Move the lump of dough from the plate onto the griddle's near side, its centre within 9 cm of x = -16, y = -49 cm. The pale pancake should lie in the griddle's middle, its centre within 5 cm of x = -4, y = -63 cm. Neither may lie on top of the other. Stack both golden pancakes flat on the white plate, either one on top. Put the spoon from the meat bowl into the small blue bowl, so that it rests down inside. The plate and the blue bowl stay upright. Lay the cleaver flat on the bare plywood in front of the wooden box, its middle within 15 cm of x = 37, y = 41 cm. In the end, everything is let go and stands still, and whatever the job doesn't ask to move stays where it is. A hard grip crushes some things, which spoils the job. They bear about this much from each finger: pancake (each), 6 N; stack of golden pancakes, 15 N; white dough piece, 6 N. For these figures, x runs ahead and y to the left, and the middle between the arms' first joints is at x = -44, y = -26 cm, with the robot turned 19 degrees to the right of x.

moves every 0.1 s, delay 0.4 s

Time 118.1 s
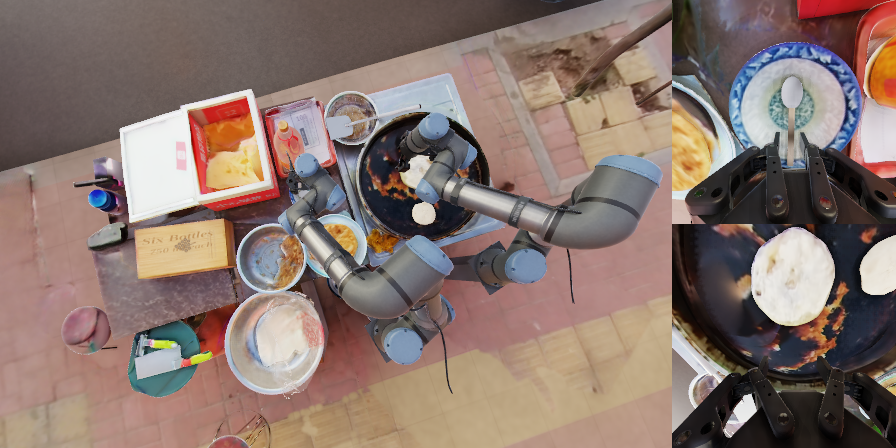C582 R557782359486599506488504401075 L479799330507600500489501599032

L470469465500499501524
L459484450500498501522
L454492443500498501510
L450498438500498501500
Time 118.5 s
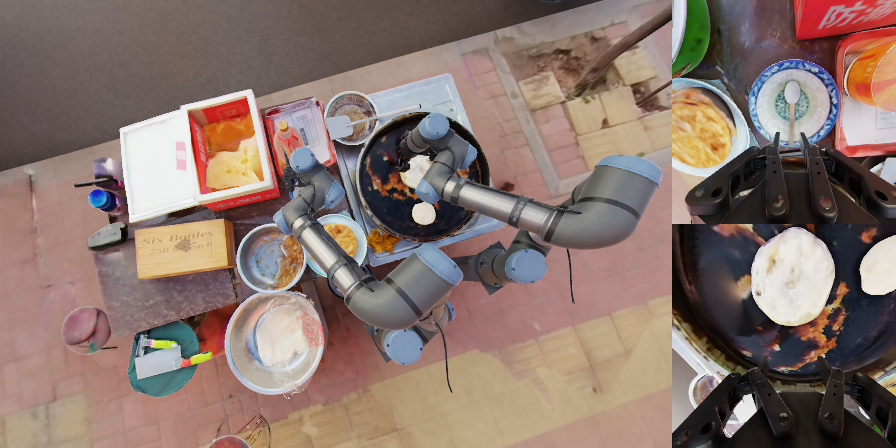C582 R557782359486599506488504401075 L477784328507600500489501599033

L450498438500498502500
L450498438
L449497437500498501500
L449497437501498501500
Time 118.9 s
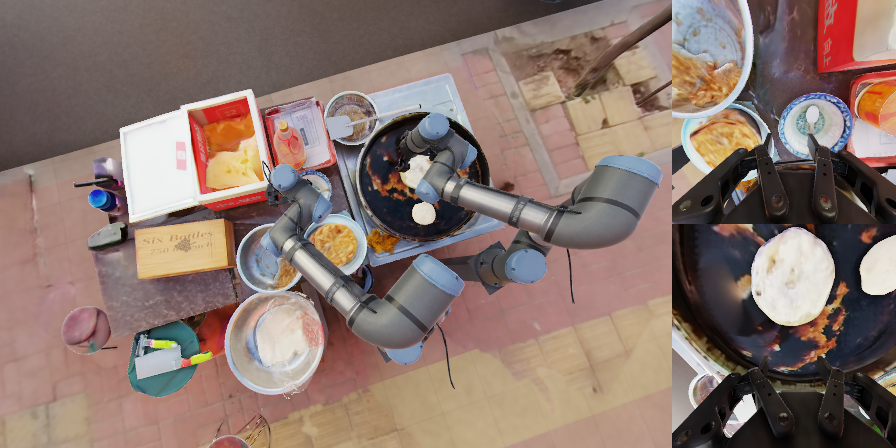C582 R557782359486599506488504401075 L463779310507600500487501599056

L449498437500497501500
L450498437
L449498438500498501500
L450499437500498501500
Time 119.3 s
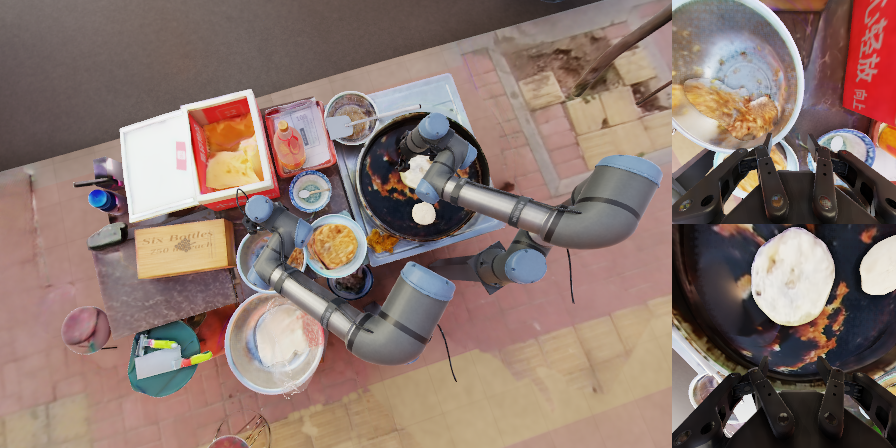C582 R557782359486599506488504401075 L445779288505600500485501599056

L449499437500497502500
L449499437
L449499437500498501500
L449499437500498501500
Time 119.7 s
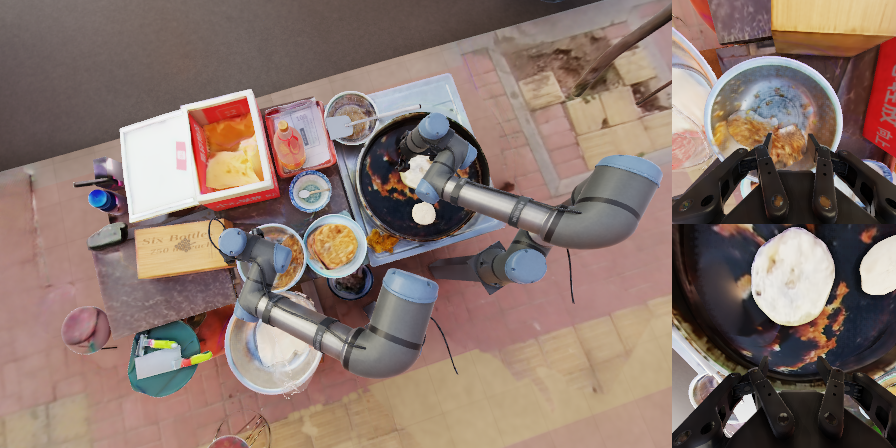C582 R557782359486599506488504401075 L428779265504600500482500598056

L450499437
L449499437500498501500
L450499437500498501500
L450499437499497501500
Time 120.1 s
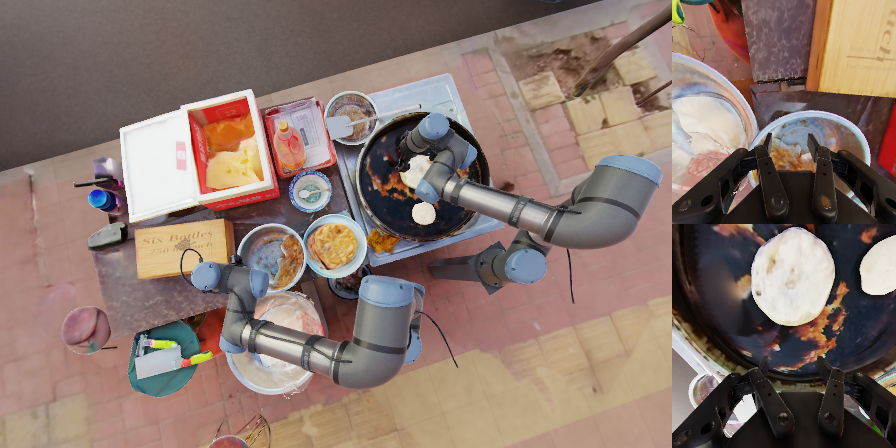C582 R557782359486599506488504401075 L410778242503600501479500598056

L450499437
L450501437500498501500
L451502438500498501500
L453507441
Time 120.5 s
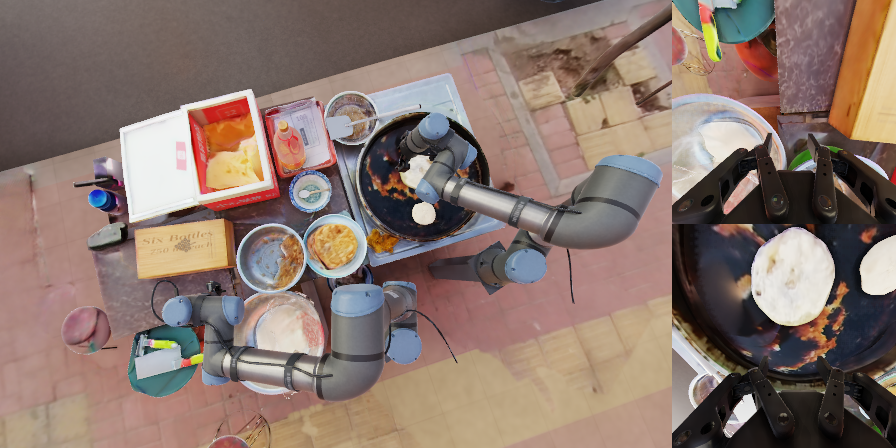C582 R557782359486599506488504401075 L393778219502600501476500597056

L454510443
L457517444
L458519446
L459522448
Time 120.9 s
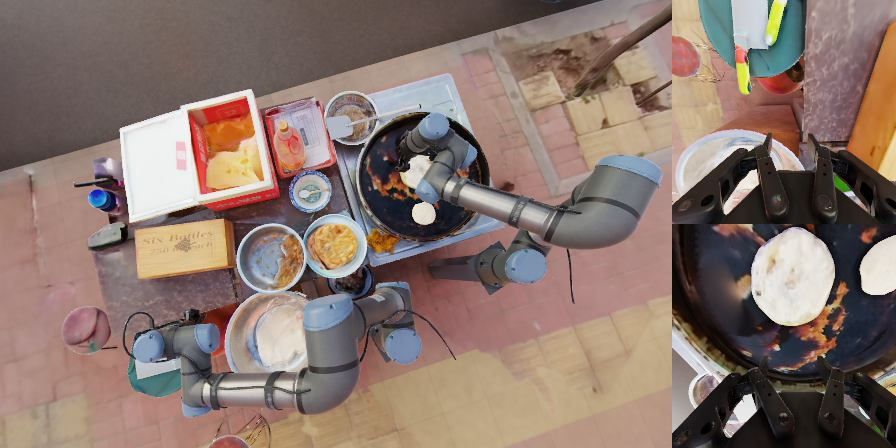C582 R557782359486599506488504401075 L375779197500600500474500597056

L459522448
L464520453
L468518458
L477513470
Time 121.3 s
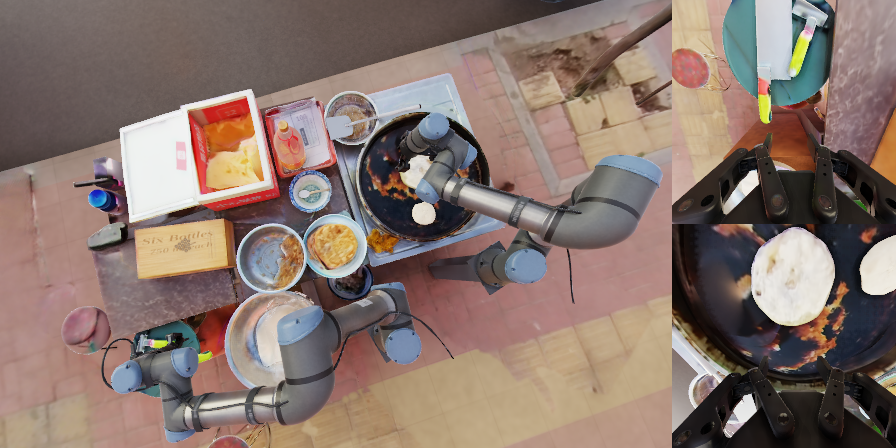C582 R557782359486599506488504401075 L360785177500600500474500596056

L483509478
L493504489
L497501495
hold
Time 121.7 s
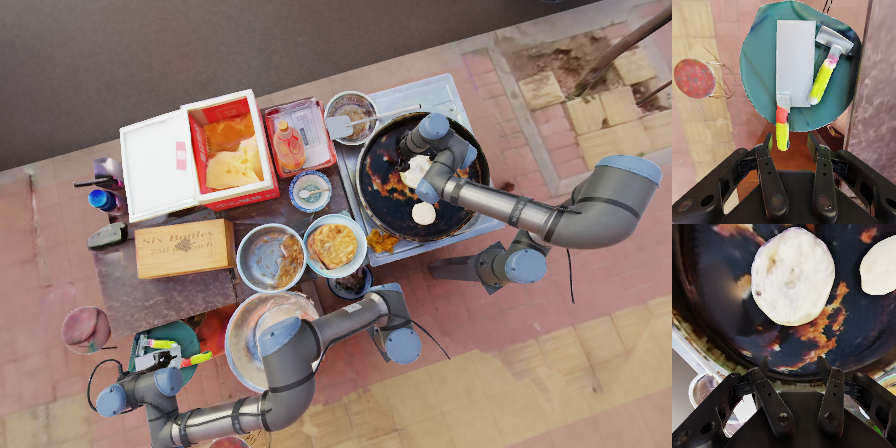C582 R557782359486599506488504401075 L347792161500600500474500596056

hold
hold
L501504500
L503510500
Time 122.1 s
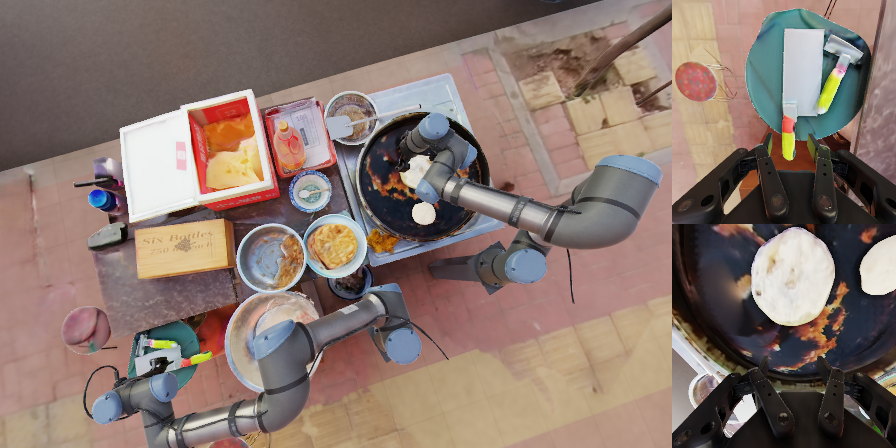C582 R557782359486599506488504401075 L344794157501600500474500596056

L505523501
L506531501
L505537501
L503540501
L502536500
L501529500
L501519500
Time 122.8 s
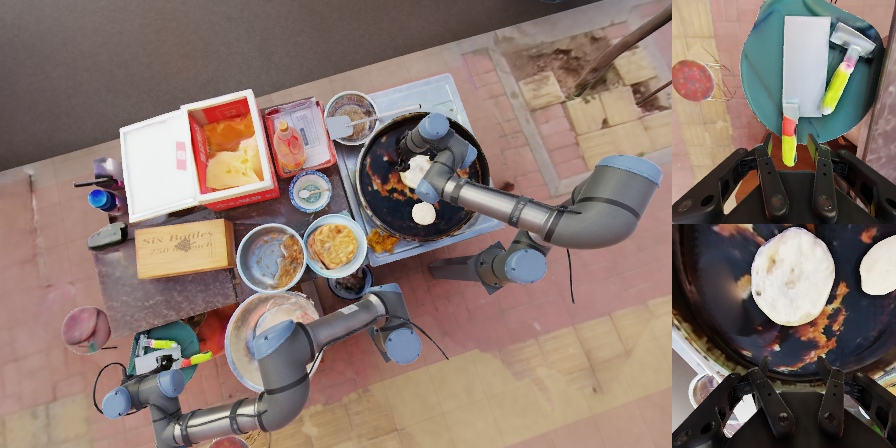C582 R557782359486599506488504401075 L346802157500600500474500596056

L500513500
L500507500500501500460
L500504500500501500460
L501502500500501500460
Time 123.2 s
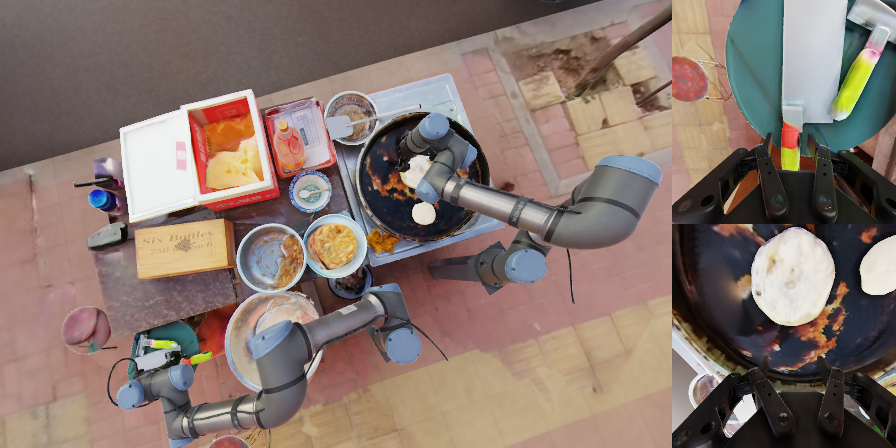C582 R557782359486599506488504401075 L347813157500600500474500596056

L501501500500500500461
L501501500500500500466
L501501500500500500466
L501501500500500500466
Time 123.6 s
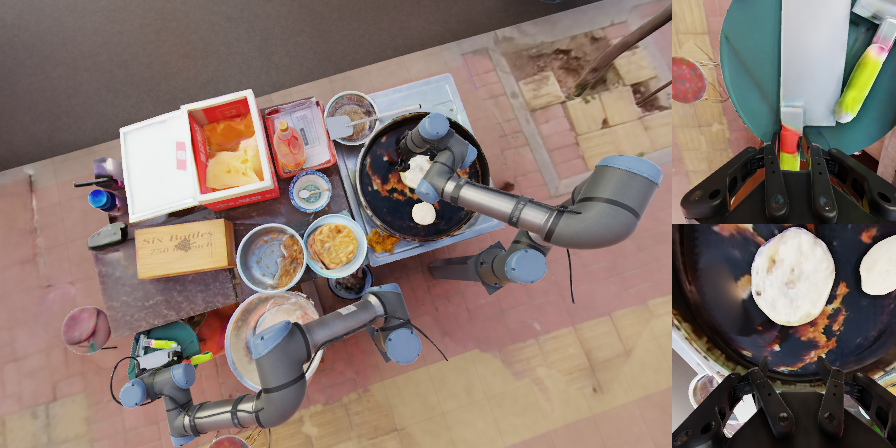C582 R557782359486599506488504401075 L346816157500600500474500597036

hold
hold
hold
hold
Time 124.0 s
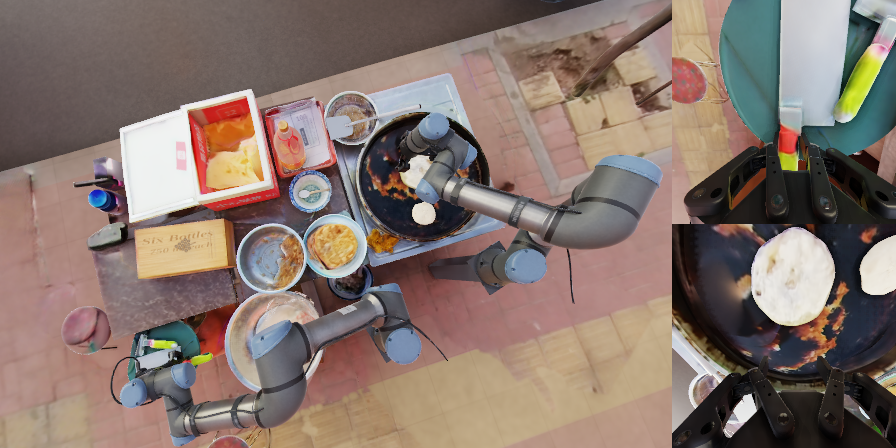C582 R557782359486599506488504401075 L346816157500600500474500597034

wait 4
L501500499
L502500497
L503500493
L504500490
L504495488
L503490488
L503479490
L501470493
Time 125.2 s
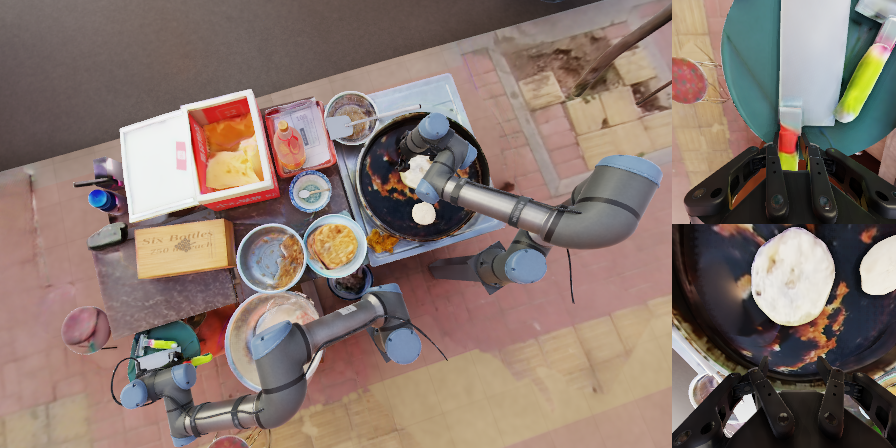C582 R557782359486599506488504401075 L347816156500600500475500597034

L500464496
L499464498
L498471499
L498478499
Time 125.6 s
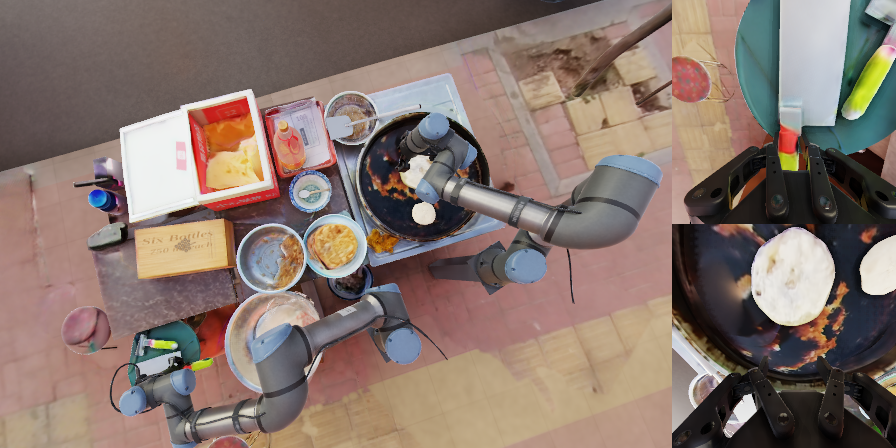C582 R557782359486599506488504401075 L348812153501600500474500597034

L499489499
L500493500
L499496500
L499497500
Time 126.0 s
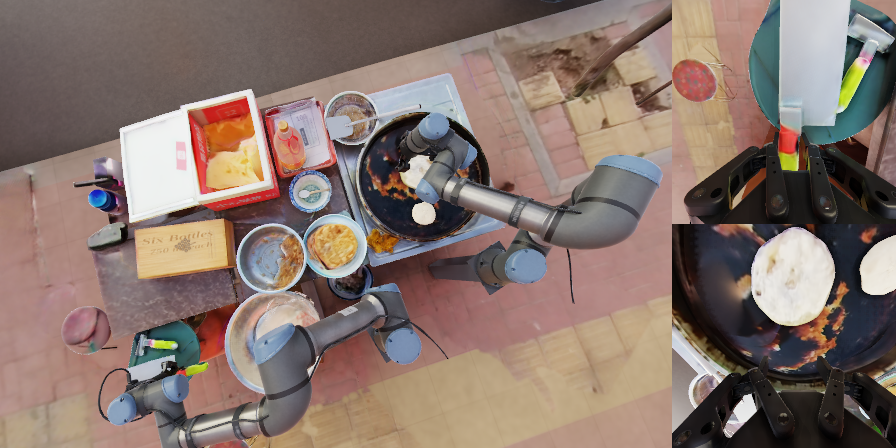C582 R557782359486599506488504401075 L348802152500600500474500597034

L499497499
L500498500
L500498500
hold
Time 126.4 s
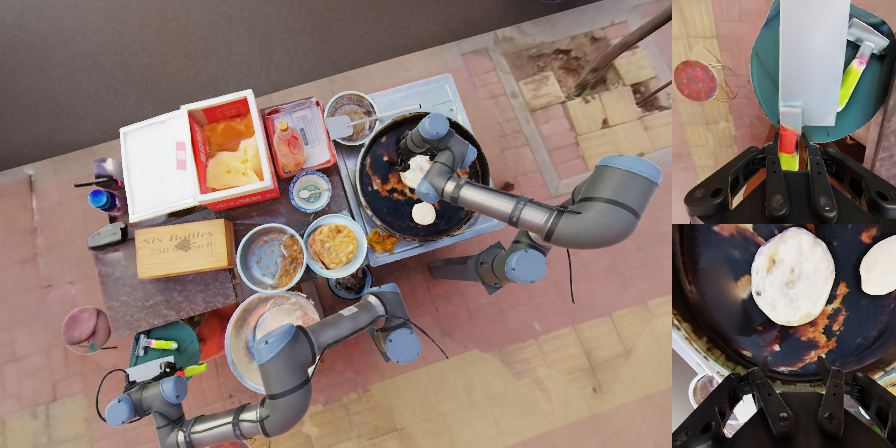C582 R557782359486599506488504401075 L348800152500600500474500597034

hold
hold
hold
L500500505
L501500510
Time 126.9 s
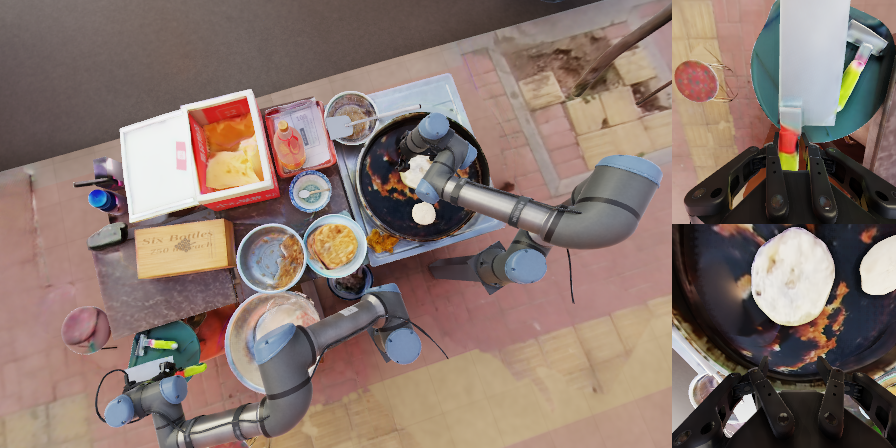C582 R557782359486599506488504401075 L348800152500600500474500597034

L502500521
L502500529
L503500542
L503500550
L504500557
L504500558
L506500559
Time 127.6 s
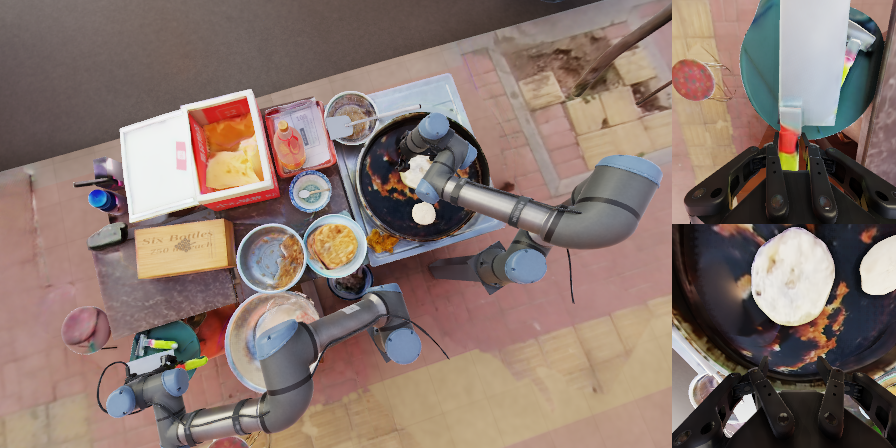C582 R557782359486599506488504401075 L349800160500600500474500597034

L506500559500499500490
L507500559
L506500559
L507501556
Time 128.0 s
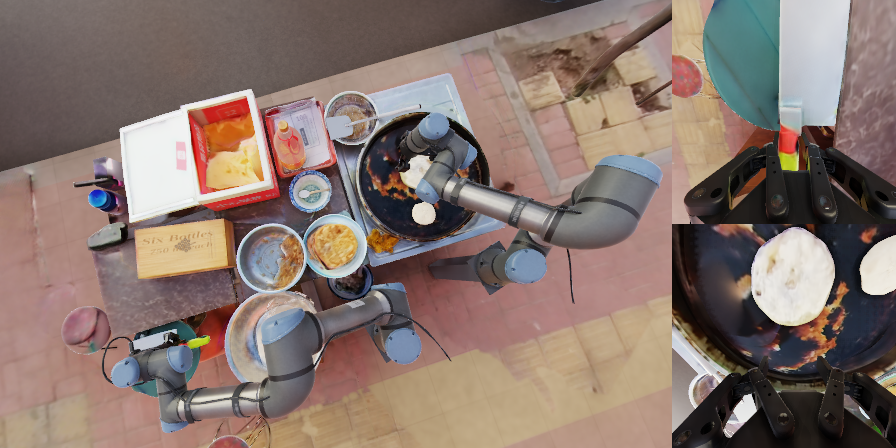C582 R557782359486599506488504401075 L350800179500600500474500597034

L507502554
L507507545
L505511538
L503516524
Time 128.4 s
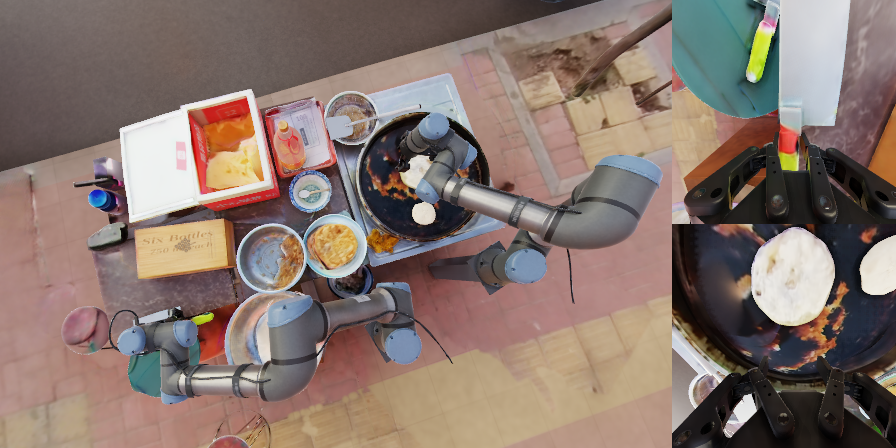C582 R557782359486599506488504401075 L352800201500600500474500596034

L503520517
L502519507
L502517503
L501513500
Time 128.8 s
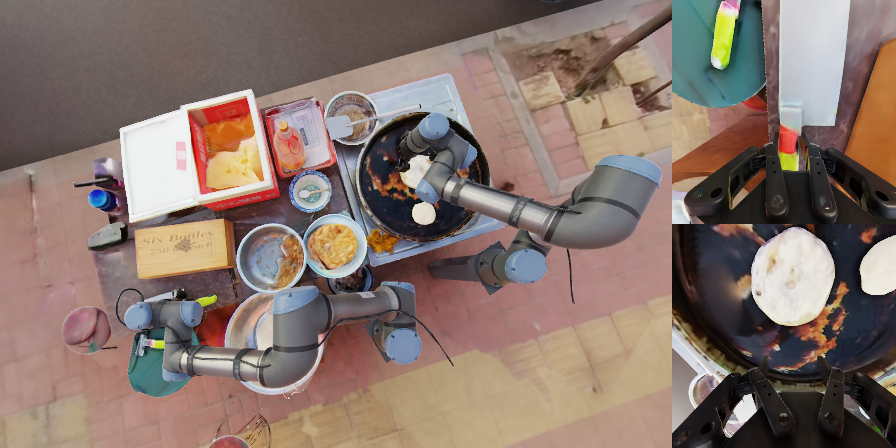C582 R557782359486599506488504401075 L353801216499600500474500596034

L501510500
L500506500500500499521
L500504500500500499521
L501504500500500499521
